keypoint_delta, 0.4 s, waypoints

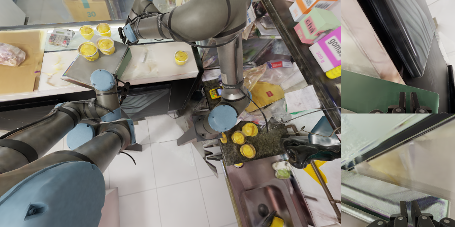R -254 665 682, -52 83 -21, 84 46 -29, 10. L -289 675 372, -24 89 38, -32 30 -90, 9. Camera 746, 7 95 31, 100 -7 0

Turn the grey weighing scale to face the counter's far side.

R499499502501501501501501501 L494498498499503491503502499
